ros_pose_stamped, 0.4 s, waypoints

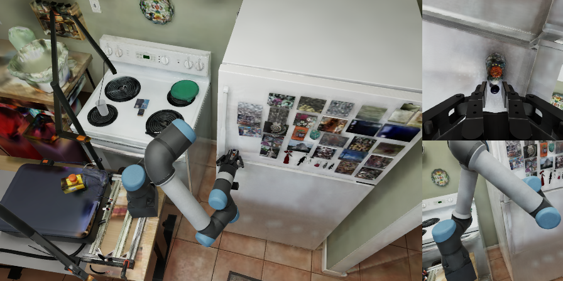R 484 49 298, 34 92 -20, -92 29 -26, 22. Camera 326 -713 1481, 4 58 -81, 100 -6 0
pose: {position: {x: 0.4837, y: 0.0488, z: 0.2981}, orientation: {x: -0.522, y: 0.571, z: 0.289, w: 0.564}}
gripper: {position: 0.0223}

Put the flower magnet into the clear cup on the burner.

pose: {position: {x: 0.4834, y: 0.0521, z: 0.3000}, orientation: {x: -0.524, y: 0.568, z: 0.292, w: 0.563}}
gripper: {position: 0.0005}
